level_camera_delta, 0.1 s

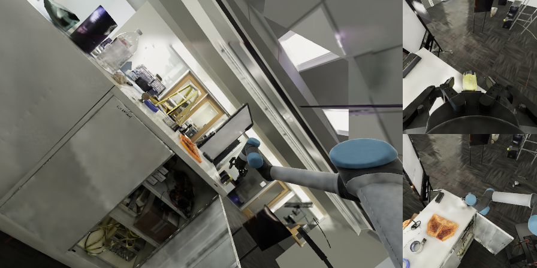R 422 67 898, 42 80 43, 71 1 -71, 85. Camera 184, 6 5 100, 68 -73 0

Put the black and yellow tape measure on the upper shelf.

R497497497502500495501
